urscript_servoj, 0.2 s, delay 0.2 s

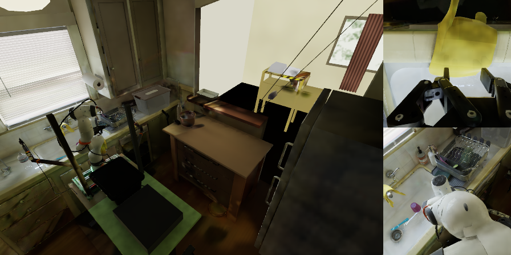R joints 2 -9 -32 -155 -8 151 -25, 368 -201 222, 5 -2 -100, -2 100 -2, 49. Camera -1650 438 1621, 54 -62 -57, -75 -66 0
servoj([0.0360, -0.1523, -0.5648, -2.6995, -0.1400, 2.6366, -0.4290])
rq_move(106)

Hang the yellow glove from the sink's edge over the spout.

servoj([0.0307, -0.1288, -0.5842, -2.7189, -0.1323, 2.6339, -0.4673])
rq_move(105)
